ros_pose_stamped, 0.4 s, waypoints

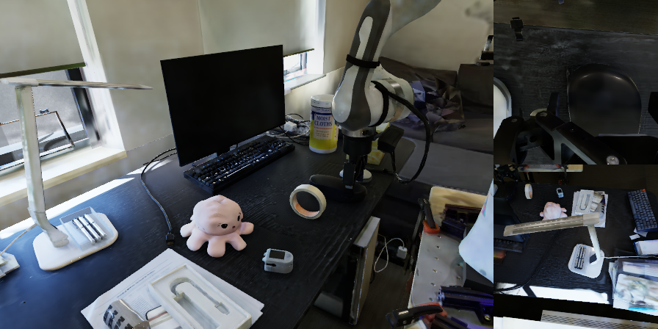R 320 -178 37, -5 0 -100, 2 100 0, 88. Camera 155 610 496, 50 -74 -44, -84 -54 -5
pose: {position: {x: 0.3200, y: -0.1781, z: 0.0373}, orientation: {x: -0.008, y: -1.000, z: 0.001, w: 0.026}}
gripper: {position: 0.0875}

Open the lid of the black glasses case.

pose: {position: {x: 0.3277, y: -0.1783, z: 0.0351}, orientation: {x: -0.007, y: -1.000, z: -0.001, w: 0.025}}
